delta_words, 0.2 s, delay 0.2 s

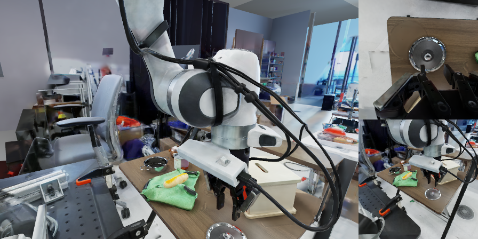R 113 305 358, 2 100 1, -64 0 77, 36. Camera 387, 0 24 97, 100 0 0

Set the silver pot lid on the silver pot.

R right 1 down 1 near 8 tipleft 1 close 1
